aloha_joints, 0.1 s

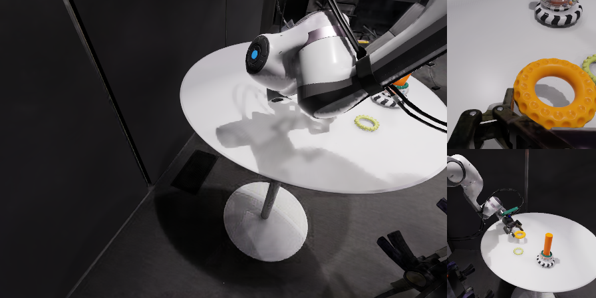R joints 17 49 3 -91 -59 104 -38, 637 14 60, 5 -85 -53, -100 -5 -2, 87. Camera 285 530 415, 62 -30 -73, -43 -90 1
[0.302, 0.852, 0.045, -1.580, -1.024, 1.818, -0.666, 0.99]

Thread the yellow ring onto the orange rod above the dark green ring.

[0.236, 0.671, 0.040, -1.730, -1.044, 1.841, -0.749, 0.83]
